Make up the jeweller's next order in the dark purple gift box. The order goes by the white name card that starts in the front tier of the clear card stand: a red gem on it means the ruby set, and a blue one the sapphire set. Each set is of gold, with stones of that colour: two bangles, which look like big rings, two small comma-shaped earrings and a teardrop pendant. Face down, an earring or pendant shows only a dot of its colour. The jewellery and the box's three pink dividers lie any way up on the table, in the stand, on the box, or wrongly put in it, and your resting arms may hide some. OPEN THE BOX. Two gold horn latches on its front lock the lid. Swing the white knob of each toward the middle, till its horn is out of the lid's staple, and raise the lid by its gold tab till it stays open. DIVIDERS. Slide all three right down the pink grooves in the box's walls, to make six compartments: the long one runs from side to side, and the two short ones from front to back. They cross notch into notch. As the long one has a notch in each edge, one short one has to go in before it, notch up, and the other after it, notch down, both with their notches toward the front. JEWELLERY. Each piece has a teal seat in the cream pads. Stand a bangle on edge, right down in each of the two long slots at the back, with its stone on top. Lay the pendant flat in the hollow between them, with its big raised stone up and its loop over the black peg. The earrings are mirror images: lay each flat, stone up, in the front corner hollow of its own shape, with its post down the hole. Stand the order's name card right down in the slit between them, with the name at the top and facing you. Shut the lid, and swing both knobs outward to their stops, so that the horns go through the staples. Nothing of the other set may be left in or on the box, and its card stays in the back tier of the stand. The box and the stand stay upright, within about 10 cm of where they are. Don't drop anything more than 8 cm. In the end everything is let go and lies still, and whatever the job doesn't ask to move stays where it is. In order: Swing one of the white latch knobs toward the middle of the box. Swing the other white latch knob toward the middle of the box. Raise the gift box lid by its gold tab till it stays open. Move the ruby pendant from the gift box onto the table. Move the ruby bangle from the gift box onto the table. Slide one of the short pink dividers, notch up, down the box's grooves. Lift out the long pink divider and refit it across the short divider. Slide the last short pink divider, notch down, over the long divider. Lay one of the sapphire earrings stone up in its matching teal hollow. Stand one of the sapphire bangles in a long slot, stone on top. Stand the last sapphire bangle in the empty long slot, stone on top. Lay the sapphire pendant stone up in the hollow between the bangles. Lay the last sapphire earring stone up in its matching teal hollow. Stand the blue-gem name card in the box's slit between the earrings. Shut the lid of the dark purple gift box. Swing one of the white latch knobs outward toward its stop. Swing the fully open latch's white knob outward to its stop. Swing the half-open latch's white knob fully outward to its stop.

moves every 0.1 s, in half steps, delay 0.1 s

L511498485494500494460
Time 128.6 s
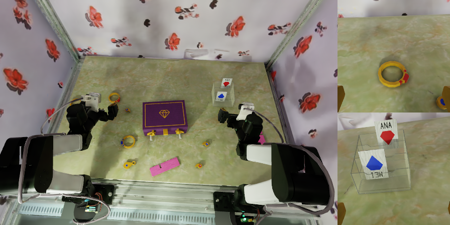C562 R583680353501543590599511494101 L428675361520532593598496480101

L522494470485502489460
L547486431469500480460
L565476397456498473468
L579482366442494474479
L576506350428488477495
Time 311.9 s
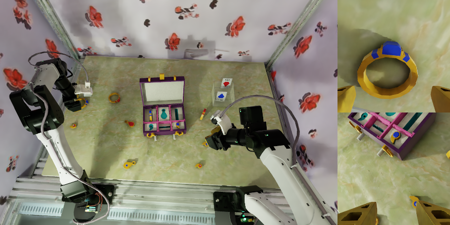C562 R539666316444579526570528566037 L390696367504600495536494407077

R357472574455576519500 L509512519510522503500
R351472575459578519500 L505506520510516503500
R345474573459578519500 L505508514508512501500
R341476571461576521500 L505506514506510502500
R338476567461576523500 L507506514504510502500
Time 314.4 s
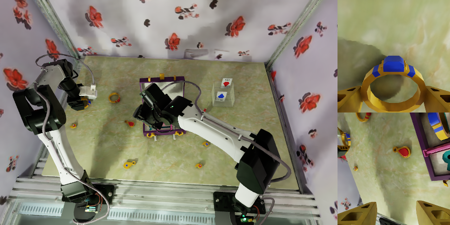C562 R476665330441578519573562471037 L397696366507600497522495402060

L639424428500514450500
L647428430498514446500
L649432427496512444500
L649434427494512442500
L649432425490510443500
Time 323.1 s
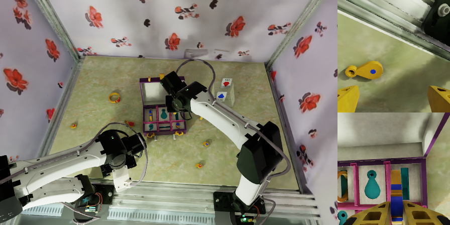C562 R512669350490593536599509504010 L453686280485599496408485463070

R518522505501500492500 L543512535543504483500
R516520505501500492500 L532500532529498486500
R516522503501500492500 L522496525519498489500
R518522503499500492500 L515494519516500493500
R516518503500502494500 L513496515514500493500
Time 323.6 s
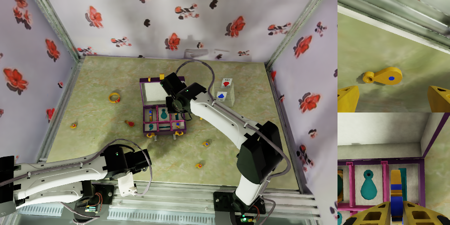C562 R513671350491593536600507505010 L458690282490599513406495466070

R510510503 L511496513512502495500
R506506504 L509496511508502495500
R502504500 L505498508
L502498504
hold
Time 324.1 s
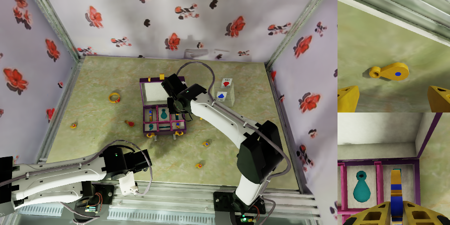C562 R515672351494593537600505504010 L459690284492598518406499466070

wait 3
R500506498
R500508498
R500512498498500498500
R498514500496500498500
R498514500
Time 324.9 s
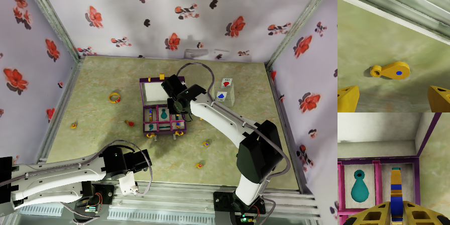C562 R515674350494593536600504504010 L459690284492598519406499466070

R498514500496500498500
R498510500
R498512500498500498500
R498512500496500498500
R498514500
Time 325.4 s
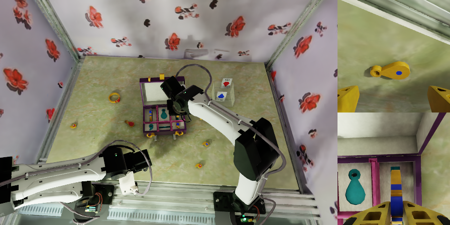C562 R515677350496594533600503504010 L459690284492598519406499466070

R500514500496500498500
R500512500
R498512500496500498500
R498514500
R500514498
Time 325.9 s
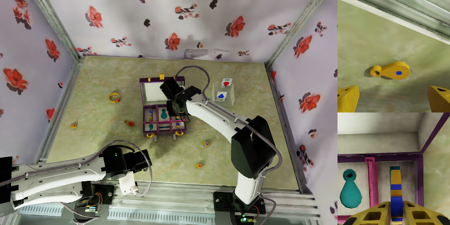C562 R515680351497595532600501504010 L459690284492598519406499466070

R500510498496500498500
R500510498
R500514500500500500500
R500512500
R500512502502500502500
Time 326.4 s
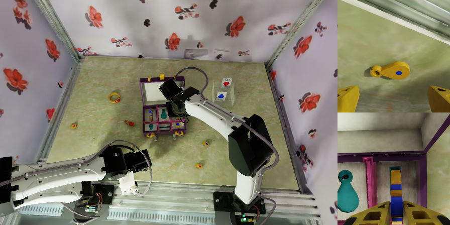C562 R515683351498595531600501504010 L459690284492598519406499466070

R498512502504500504500
R498508502
hold
R500500500500500500500
hold
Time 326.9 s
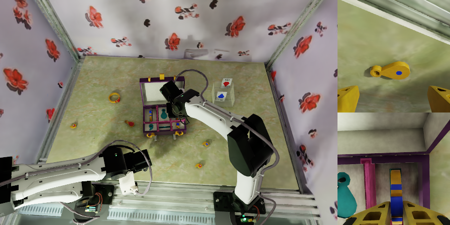C562 R515684351497595532600502504010 L459690284492598519406499466070

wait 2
R500500500500500500507 L500506504500498500500
R500500500500500500507 L500514506502496500500
R500500500500500500505 L501530512502494502500
L505542518502494500500
R500488500 L509548519502492500500
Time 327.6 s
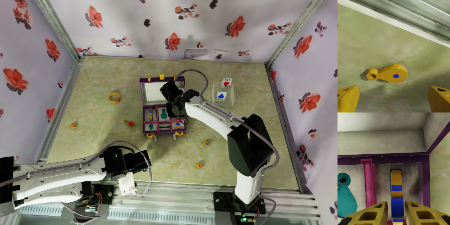C562 R515684351497595532600502504016 L458692284491598518406498466070

R500474500 L512546521504494498500
R500446498 L513534519504498496500
R500418498 L513526517504498496500
R493406492489492513526 L513516515
R491408481475482522526 L509514511
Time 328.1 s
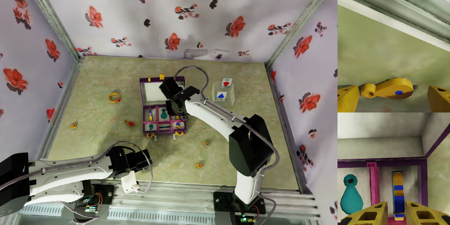C562 R514679353496594533600502504022 L459698286491598518407498464070

R481412459457468543513 L507510510
R468410442444454562500 L505508508
R453412427439446580500 L503508508
R442414416438440591500 L503508508
R432416411441440602500 L500506506502500500478
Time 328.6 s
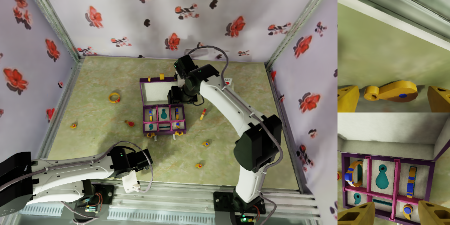C562 R512664353465593512593533516041 L459699286491598518407499463070

R425408409448440610500 L500504504502500500478
R428394413458448617500 L498502502502500502489
R430380421467456623500 L496502502500500502495
R443390434475468606500 L496492502500500502495
R456404447482476587500 L496482500500500502495
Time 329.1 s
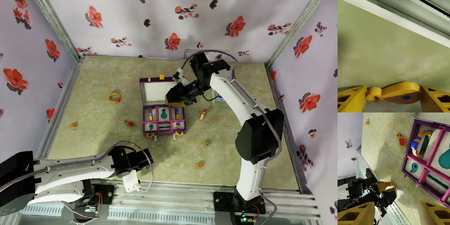C562 R501656343422557476553582522041 L460699287492598519407499464053

R468414468492486563500 L498462502500496500505
R479422479499490546500 L498442504500494498500
R487430483500492534500 L511424517498478478500
R491438483500494526500 L520416527497464462500
R495442482500494522500 L527410536494448442500
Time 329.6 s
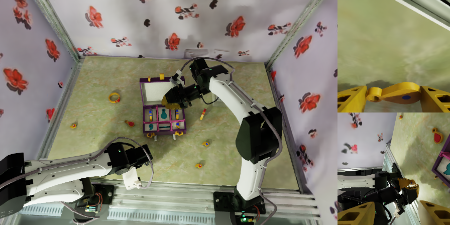C562 R496652339412536469531593519041 L461693290495598520409504458053

R495446482501494520500 L539406535489440427500
R497450484501496518500 L551402537486438415500
R497454486501496514500 L563396540487440407500
R499462488501498510500 L575390545491444400500
R499478492500498506500 L586382552497448396500
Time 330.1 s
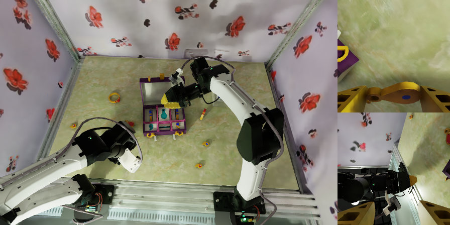C562 R495647338410529468524595520041 L463680300524594522441532426053

R498490496 L590374560504452391500
L593370566508456389500
L591376572510460383500
L590382576511464377500
L592376584513472371500
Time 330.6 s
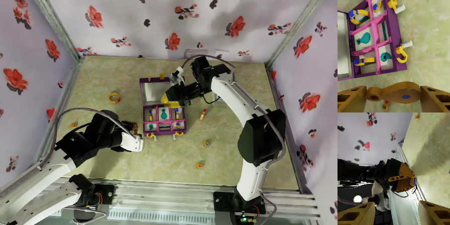C562 R495645338410527467521595521041 L473666313559570540495552415053

L594356588519478366500
L593340590523490366500
L586334586527498370500
L571338567528506386500
L558344550529512402500
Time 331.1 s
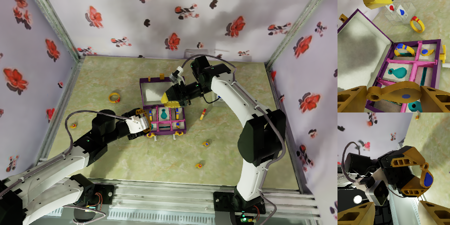C562 R495644338410527467521595521041 L484659330578530555541541419053

L540358523531514424500
L524374500530514446500
L515390485527514462500
L511416483522512474500
L509436483517512481500
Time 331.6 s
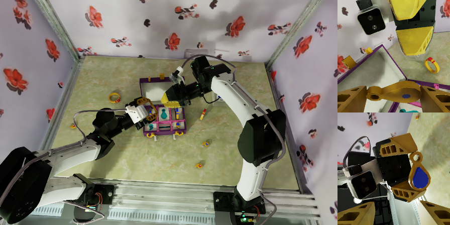C562 R495644337410527467521596521041 L489647336583501556553532422053

L509444483515510483500
L507452487513508487500
L505460490511506489500
L504470494508504493500
L502478496506502496500
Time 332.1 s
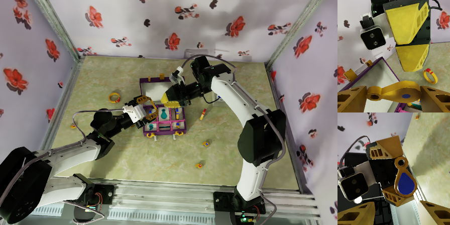C562 R495644337410527467521596521041 L489642335585493553552532421053

L500486498
L500492502
hold
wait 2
R494502496496500500500
R487504491494500500500
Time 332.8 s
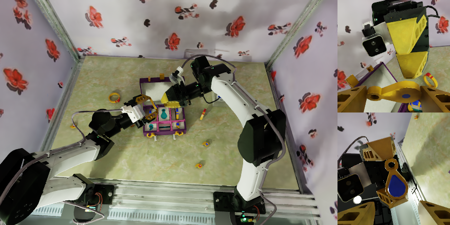C562 R495645338410528467522595520041 L489640334585491552552533421053

R477510488490502499500
R467514482488502499500
R461512483494502500500
R461506487
R470500496506502504500 L500504502
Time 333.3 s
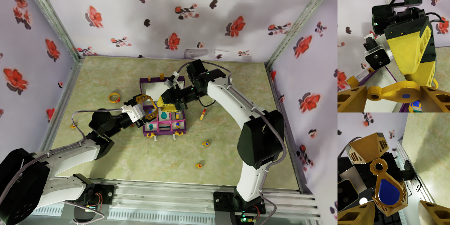C562 R491648334410527465525596510041 L489639334585490552552533421053

R476496500508502505500 L500504500
R480498497508498505500 L502504500
R488500497508498503500 L502504500
R494498498508500503500 L500504500
R496498500508500503500 L500504502
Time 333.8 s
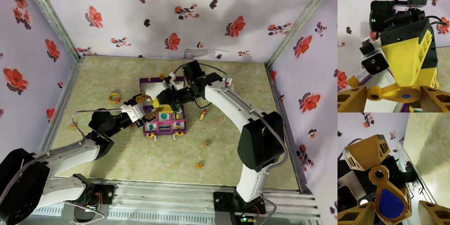C562 R487648334410527466525596509041 L489639334585490552552533421053

R496498500508500503500 L500504502
R496498498508500503500 L500504500
R498498496506500504500
R498496496
R498496498
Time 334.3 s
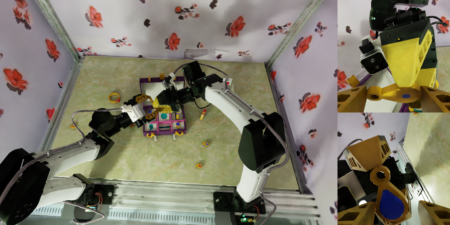C562 R487648334409526467524596511041 L489639334585491552552533421053

hold
hold
hold
hold
hold
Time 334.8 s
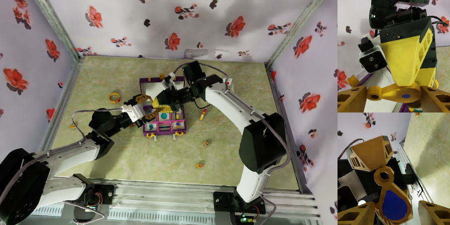C562 R487648334409526467523596513041 L489639334585491552552533421053

R504500504
R507498510
R509498511
R509496513
R505498512
R505502512
R507508510
R505508510
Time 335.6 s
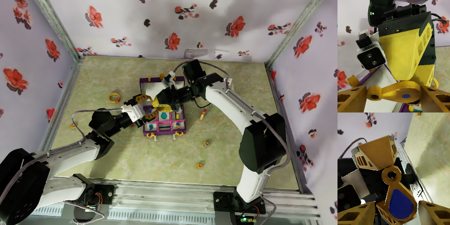C562 R487646334409526467523596515041 L489639334585491552552533421053

R505508510
R505508512
R505510512496502498481
R505512510496502498481
R505506508498502500490
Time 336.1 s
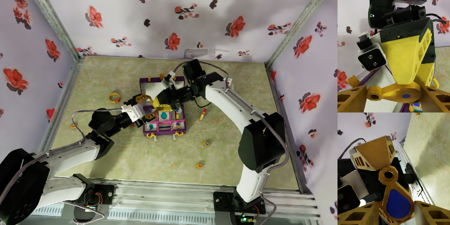C562 R487647334410527467524596513031 L489639334585490552552533421053

R502502506500500500495
R502502506500500500495
R502502506500502500495
R504502504500502500505
R504502504
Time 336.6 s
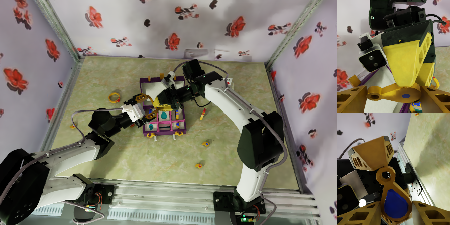C562 R487647335410527466524596513028 L489639335585490553553533422053

R504502504
R502502504
R502502504
R502502504
R502502504
R502502504
R502500504
R502500504
R502500504
R502500504
R502500504 L500502500500500500521
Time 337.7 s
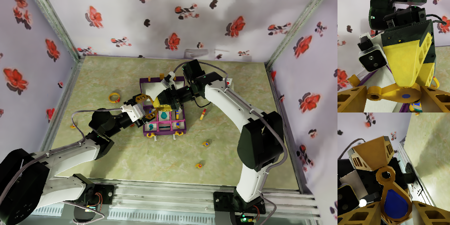C562 R487647335410526466523596513028 L489639335585491553552533422053

L500502500500500500521
L500500500500500500512
R485500481 L500496502
R482500477498492500500 L500494502
R484500479498494500500 L500494502
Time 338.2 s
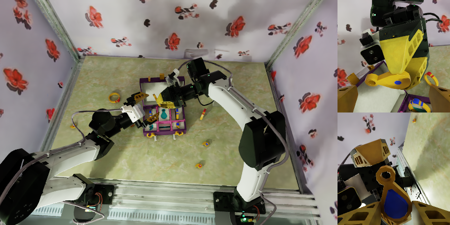C562 R490647338408526470524596513028 L489640334585491553552533421073

R489500483 L500496502
R495500490 L500496502
R500498496 L490496497
R500496498 L481496489
R504494502 L460500475500500502500
